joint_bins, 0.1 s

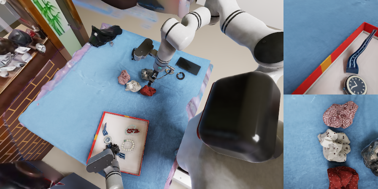R joints 49 70 -122 -113 -107 -94 253, 299 -214 156, 13 -2 -99, -11 -99 0, 63. L joints 0 -98 115 101 139 45 -169, 353 174 29, 52 -36 -77, -58 -82 0, 21. Camera 198 121 756, 18 -36 -92, -89 -46 0

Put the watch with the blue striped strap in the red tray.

128 128 128 128 128 128 128 253 128 129 128 127 126 126 130 152
